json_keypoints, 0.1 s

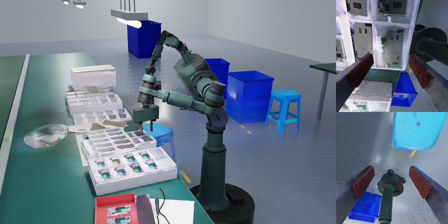R 414 -614 43, -2 8 -100, -80 -60 -4, 55. L 497 58 105, 0 0 -100, -94 -35 0, 55. Base. Head 11 62. Camera 635 1838 871, -14 -93 -34, -99 15 0
{"right": {"points": [415.5, -624.0, 163.0, 443.4, -591.6, 44.8, 383.7, -636.5, 42.0]}, "left": {"points": [496.7, 57.8, 224.7, 462.0, 44.7, 104.6, 532.1, 70.8, 104.7]}, "base": [0.0, 0.0, 0.000], "head": [0.193, 1.082]}

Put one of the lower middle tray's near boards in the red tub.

{"right": {"points": [415.9, -623.9, 163.0, 443.1, -591.8, 44.7, 384.5, -636.0, 42.1]}, "left": {"points": [500.7, 52.8, 219.2, 465.3, 40.2, 99.3, 535.1, 66.4, 99.1]}, "base": [0.0, 0.0, 0.001]}
